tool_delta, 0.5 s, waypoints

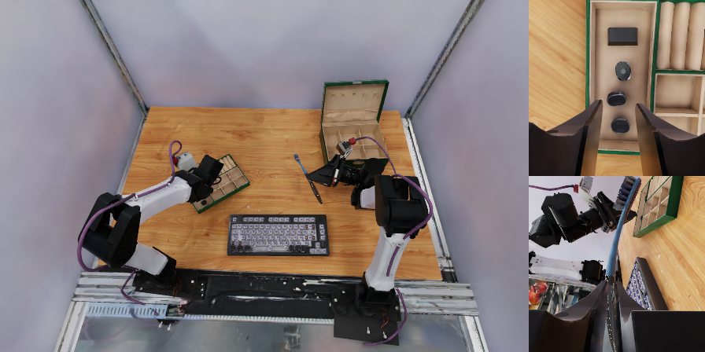R 132 819 489, -94 -2 34, 8 96 28, 8. L -260 898 474, -39 74 54, 82 1 57, 31. Camera 954, -2 86 51, 100 3 0

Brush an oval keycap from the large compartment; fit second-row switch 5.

R500500499500501500492 L491497511500499501501
